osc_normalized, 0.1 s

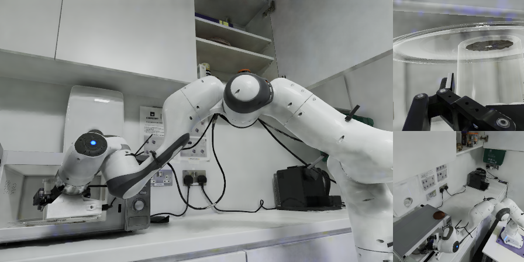R 536 693 91, 86 25 -45, -28 96 0, 88. Camera -349 605 119, 88 -40 26, -40 -91 -4

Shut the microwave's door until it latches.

[0.000, 0.000, 0.000, 0.000, 0.000, 0.000, -1.00]
